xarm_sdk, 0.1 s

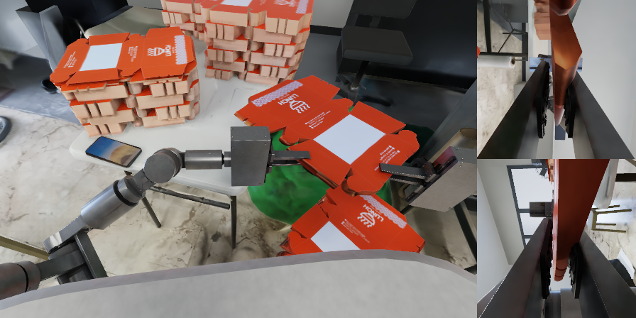R 330 -375 146, 33 94 0, -2 1 -100, 9. L 387 -201 147, -8 -100 -1, 2 -1 100, 9. Base. Head -6 50. Camera 60 -9 564, 63 -7 -77, -11 -99 0
right.set_servo_cartesian([330.3, -374.6, 146.2, -89.8, 1.5, -19.1])
right.set_gripper_position(84)
left.set_servo_cartesian([387.1, -201.2, 147.1, 90.6, 1.4, -4.5])
left.set_gripper_position(83)
base.move(0.0, 0.0, 0.0)
head.move(-6.0, 50.0)

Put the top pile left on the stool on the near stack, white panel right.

right.set_servo_cartesian([378.2, -355.7, 177.5, -90.0, 1.6, -18.7])
right.set_gripper_position(0)
left.set_servo_cartesian([420.0, -178.6, 178.1, 90.6, 1.5, -0.8])
left.set_gripper_position(0)
